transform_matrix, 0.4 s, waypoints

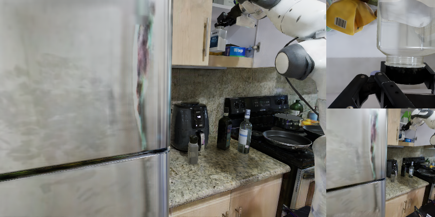R 687 -72 834, 93 13 -33, -13 99 3, 54. Camera -182 647 525, 91 -36 -20, -37 -93 1
matrix: -0.332 -0.130 0.934 0.687 -0.018 0.991 0.131 -0.072 -0.943 0.027 -0.332 0.834; gripper: 0.054

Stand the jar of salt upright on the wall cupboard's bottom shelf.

matrix: -0.339 -0.103 0.935 0.709 -0.043 0.995 0.094 -0.066 -0.940 -0.009 -0.342 0.819; gripper: 0.014
